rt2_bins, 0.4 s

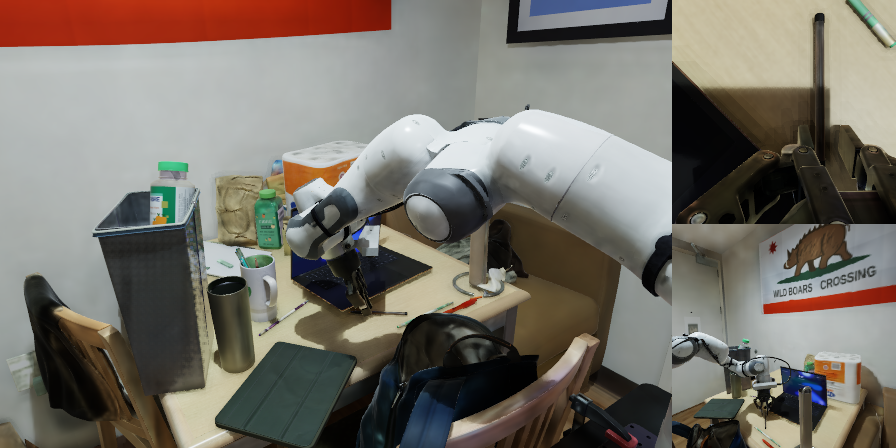R 695 -24 19, -24 -29 -93, -77 63 1, 26. Camera -93 531 621, 80 -48 -36, -53 -85 -4

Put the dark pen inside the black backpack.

0 128 128 128 128 128 128 180
